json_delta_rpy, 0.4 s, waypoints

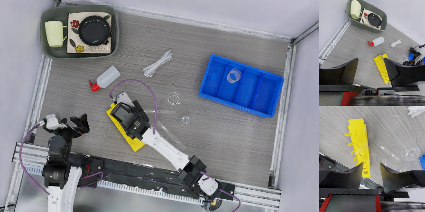R 238 93 137, 30 22 -93, 68 -74 5, 56. L 194 323 237, 88 17 -43, 34 -88 33, 86. Camera 147 -22 1526, 12 1 -99, 18 -98 1

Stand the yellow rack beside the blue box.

{"right": {"position": {"x": -20.2, "y": 16.5, "z": 7.3}, "rotation": {"roll": 0.9, "pitch": 2.9, "yaw": 3.1}}, "left": {"rotation": {"roll": 0.0, "pitch": 0.1, "yaw": 0.0}}}
